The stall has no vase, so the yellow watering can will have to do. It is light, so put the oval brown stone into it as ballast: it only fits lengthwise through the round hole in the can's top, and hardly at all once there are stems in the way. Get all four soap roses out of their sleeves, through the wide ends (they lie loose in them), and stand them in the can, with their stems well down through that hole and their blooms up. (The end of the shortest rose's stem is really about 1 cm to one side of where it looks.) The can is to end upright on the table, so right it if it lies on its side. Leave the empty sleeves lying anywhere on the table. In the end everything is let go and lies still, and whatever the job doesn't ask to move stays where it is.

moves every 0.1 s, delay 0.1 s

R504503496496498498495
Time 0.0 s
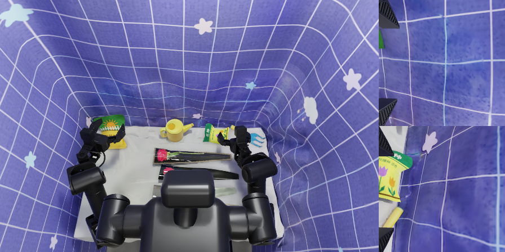C560 R557773401487556582599502514108e576769281 L413743401525526593597501474108e419771278

R509506493492496497495
R516504493490495496490
R519506491488495495492
R527509487484494493489e575459525
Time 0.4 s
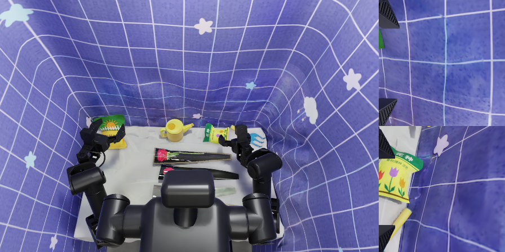C560 R558776399484564575598501520103e580767286 L413743401525526593597501474108e419771278

R529509486483493492492e572453526
R531509485482493492489e563450526
R530510487483493492492e550452524
R525509490485494493489
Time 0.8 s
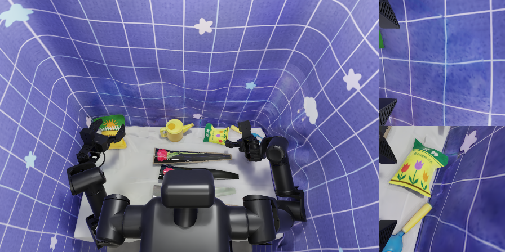C560 R567781392484581556595497531089e606750296 L413743401525526593597501474108e419771278

R519509489486494493492
R520509490487494493489
R519509490487494494492e522456517
R519508489486493494489e519454518
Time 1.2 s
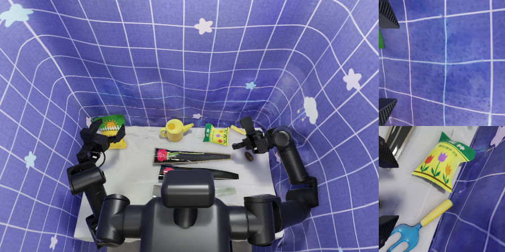C560 R574785387487592537591497541078e616735304 L413743401525526593597501474108e419771278

R520508489486494493492
R514503495493497495494
R511503495494497496492
R511505492491495496493e504471512
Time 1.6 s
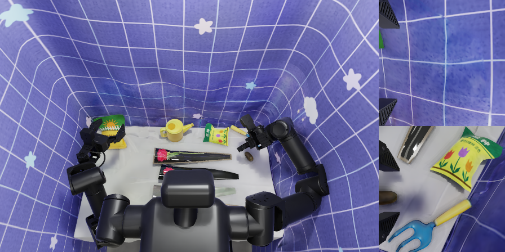C560 R580788383491597521588498548068e620721311 L413743401525526593597501474108e419771278

R513504494492496496495
R509500500497498497500
R506501498497498498493
R507502496495498498494e500485507
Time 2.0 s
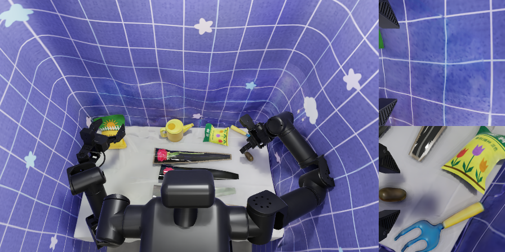C560 R583790381495599511585499552062e621713315 L413743401525526593597501474108e419771278

R508502497495498497495
R508501498496498497500
R506502497496498498500
R506502497496498498500
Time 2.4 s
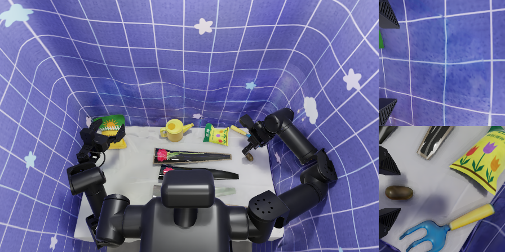C560 R586791379497600504584500555056e620708317 L413743401525526593597501474108e419771278

R503500499
hold
hold
hold
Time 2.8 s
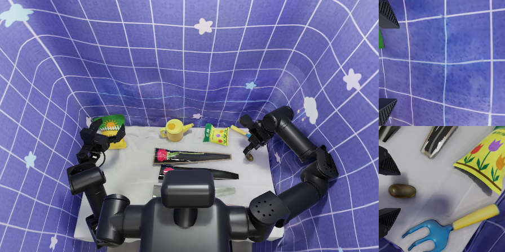C560 R587791379499600501583500556056e619706319 L413743401525526593597501474108e419771278

hold
R499510501497502498500
R498520503493505496500
R497524503493504496500
R499520503496503497500
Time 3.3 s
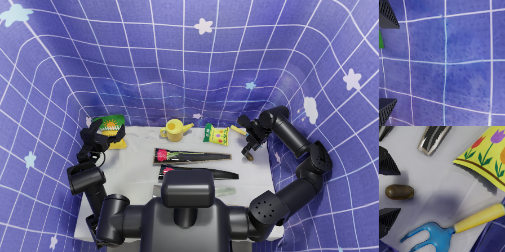C560 R586795379501600497585501553056e616707323 L413743401525526593597501474108e419771278

R500517502497502498500e491496511
R499515501497502499500e492493510
R502509503
R501508502
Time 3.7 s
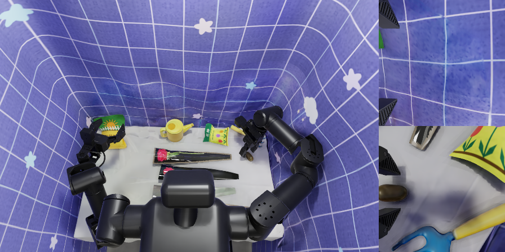C560 R586803380505599491587501550056e612707329 L413743401525526593597501474108e419771278

R500508501
R500509499e499493502
R500509499e499491503
R502506500
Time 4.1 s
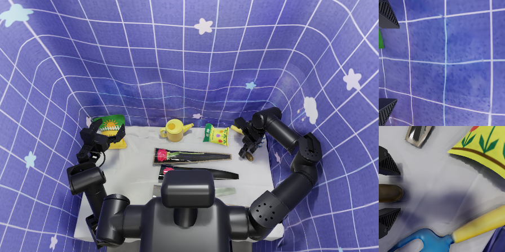C560 R586807380504599491587501550056e611706330 L413743401525526593597501474108e419771278

R500504501
R499502501500500500460
R499501501500500500460
R500500500500500500460
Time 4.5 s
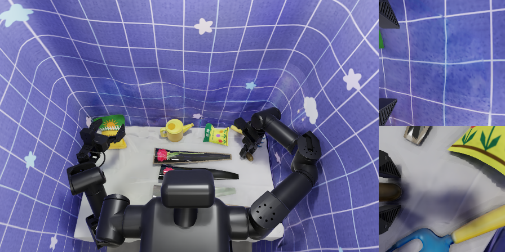C560 R586808380505599491587500550039e611705330 L413743401525526593597501474108e419771278

R500501499500500500470
R500501499500500500470
R499501499500500500470
hold
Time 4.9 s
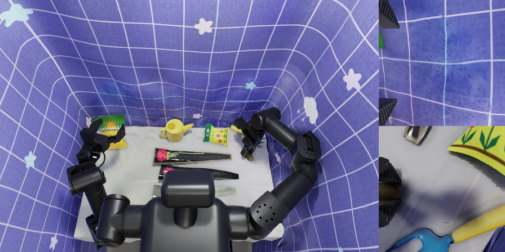C560 R586808380505599491587500550031e611705330 L413743401525526593597501474108e419771278

hold
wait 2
R499484500
R498467500
R482460509506500502490
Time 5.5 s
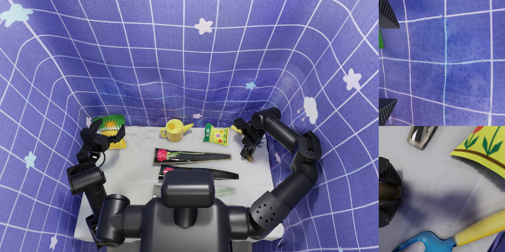C560 R585806379505599489587501550031e611705330 L413743401525526593597501474108e419771278

R463463514511500505490
R460474511511500506490
R466482510510500504490e505489495
R468486508509500504490e503491497
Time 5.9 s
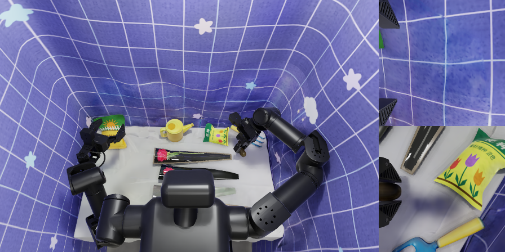C560 R571793382498600502587501549031e614700327 L413743401525526593597501474108e419771278

R480489506506499502490
R480489505506500502490
R472487508508500503490
R467486508508499504490
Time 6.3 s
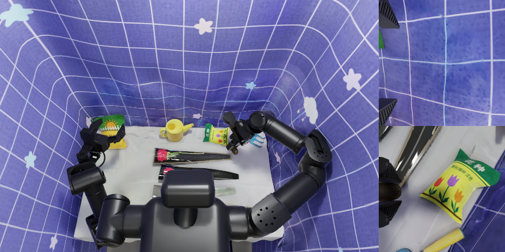C560 R560789384494599512587500549031e615699327 L413743401525526593597501474108e419771278

R478489506506500503490
R477490505506500503490
R471488507507500504490
R466486507508499504490
